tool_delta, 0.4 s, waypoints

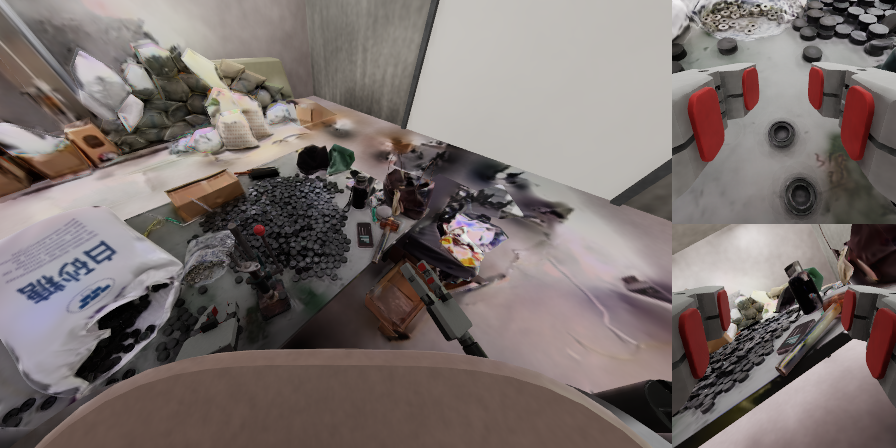R 310 691 378, -39 -10 92, 76 53 38, 106. L -442 747 240, -37 57 73, 90 3 44, 52. Base. Camera 823, -1 75 66, 100 1 0

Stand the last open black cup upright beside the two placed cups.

R500500500499499500500 L503500495500499500499 B500500500
